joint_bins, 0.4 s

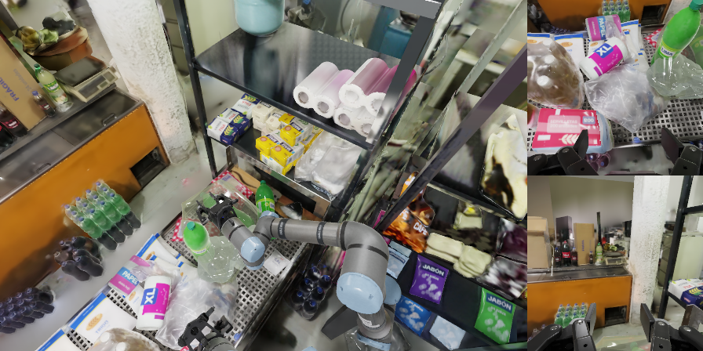R joints 107 -67 97 -200 -116 4, 720 -7 421, 98 -15 -15, -15 -99 0, 56. L joints 72 -127 112 -103 -81 -15, 374 313 418, 49 1 -87, -1 -100 -1, 88. Camera 178 274 1341, 38 -45 -81, -76 -65 0

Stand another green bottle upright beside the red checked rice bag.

118 149 93 176 143 124 163 128 128 128 128 128 128 255
